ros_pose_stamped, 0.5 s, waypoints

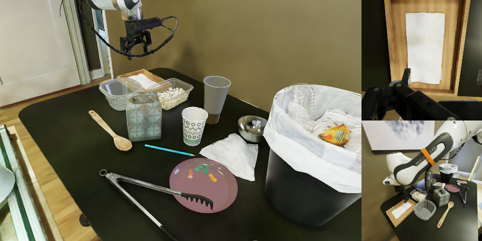R 642 410 149, 9 1 -100, -99 -6 -9, 89. Camera 119 -484 504, 56 61 -57, 76 -65 5
pose: {position: {x: 0.6424, y: 0.4101, z: 0.1494}, orientation: {x: -0.728, y: 0.684, z: -0.032, w: 0.035}}
gripper: {position: 0.0886}

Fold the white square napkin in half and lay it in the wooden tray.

pose: {position: {x: 0.6267, y: 0.3985, z: 0.1783}, orientation: {x: -0.728, y: 0.684, z: -0.029, w: 0.033}}
